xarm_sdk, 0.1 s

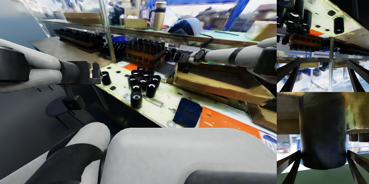R 725 -362 245, 82 -32 -47, 37 93 1, 87. L 322 253 361, 78 2 -63, -2 100 0, 89. Base. Camera 62 58 537, 69 1 -72, 0 -100 -1
right.set_servo_cartesian([725.0, -362.3, 245.0, 179.3, 61.9, 157.7])
right.set_gripper_position(820)
left.set_servo_cartesian([321.7, 253.4, 361.4, 180.0, 51.1, -178.6])
left.set_gripper_position(841)
base.move(0.0, 0.0, 0.0)

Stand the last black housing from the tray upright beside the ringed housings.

right.set_servo_cartesian([702.4, -343.5, 245.3, 179.6, 60.7, 158.8])
right.set_gripper_position(442)
